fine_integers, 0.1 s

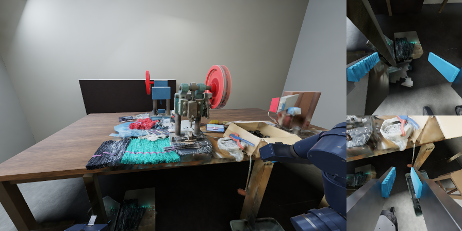R 567 -423 119, 66 -10 -74, -15 -99 0, 27. L 568 398 -310, 72 -2 -69, -1 -100 3, 92. Base. Camera 133 -1 463, 95 0 -31, 1 -100 1
56731,-42273,11861,28714,-2135,11098,2742,56779,39771,-31034,28671,33,12168,9151,0,0,0

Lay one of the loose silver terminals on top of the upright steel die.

56730,-42270,11855,28708,-2133,11104,2647,56780,39766,-31058,28675,38,12171,9151,552,-127,194
